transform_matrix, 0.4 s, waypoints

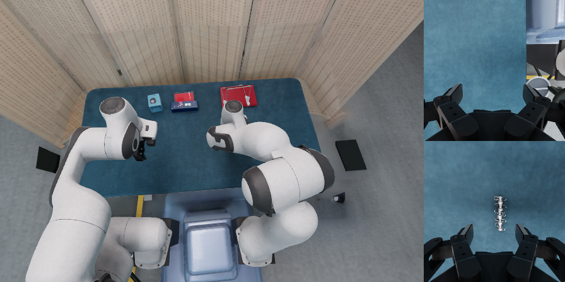R 466 -125 108, 2 0 -100, -99 -17 -2, 60. L 334 242 312, -1 -1 -100, -100 3 1, 85. Camera 5 -21 1149, 39 -2 -92, -2 -100 2
right matrix: 0.165 -0.986 0.016 0.466 -0.986 -0.165 0.004 -0.125 -0.001 -0.016 -1.000 0.108; gripper: 0.060
left matrix: -0.028 -1.000 -0.006 0.334 -1.000 0.028 -0.009 0.242 0.009 0.006 -1.000 0.312; gripper: 0.085

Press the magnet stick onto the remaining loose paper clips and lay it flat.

right matrix: 0.166 -0.986 0.001 0.455 -0.986 -0.166 0.002 -0.127 -0.002 -0.001 -1.000 0.109
